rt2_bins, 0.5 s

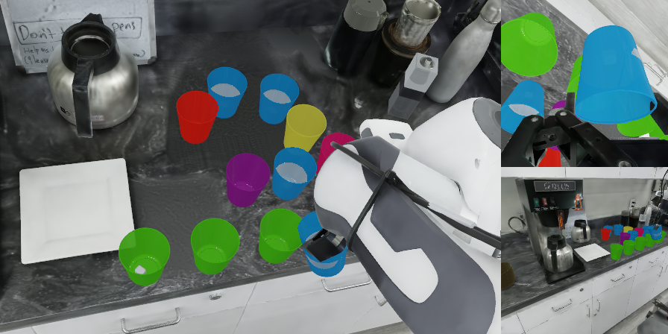R 454 -128 173, 17 19 -97, -63 78 4, 74. Camera 178 164 854, 49 -26 -83, -24 -96 15

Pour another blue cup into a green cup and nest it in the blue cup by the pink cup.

0 128 128 128 128 129 128 155
